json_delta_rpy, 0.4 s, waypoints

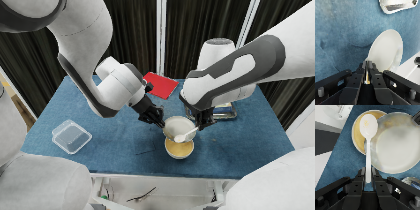R 311 -165 142, -6 -2 -100, 87 48 -7, 10. L 350 -18 97, -14 -62 -77, -13 -76 64, 4. Camera -129 4 686, 71 -1 -71, 1 -100 2

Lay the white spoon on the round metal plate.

{"right": {"position": {"x": -0.1, "y": -0.1, "z": -0.2}, "rotation": {"roll": 0.0, "pitch": 0.0, "yaw": -0.8}, "grip": 0.00}, "left": {"position": {"x": -28.1, "y": 1.0, "z": 0.4}, "rotation": {"roll": -0.8, "pitch": -0.9, "yaw": 0.7}, "grip": 0.00}}
